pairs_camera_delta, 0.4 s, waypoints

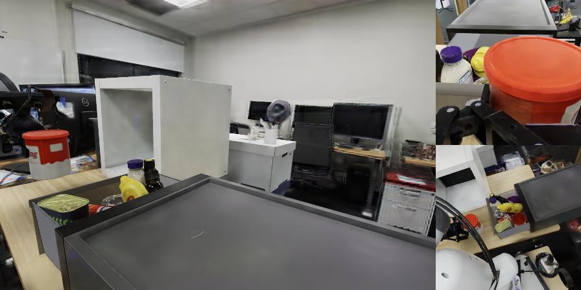R -427 14 537, 82 40 -41, -51 17 -84, 84. Camera 350, 4 -98 -21

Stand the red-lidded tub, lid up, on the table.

position x=-81 y=+83 z=+58 rotation rx=-1.2 ry=+1.0 rz=-1.0 grip=-40
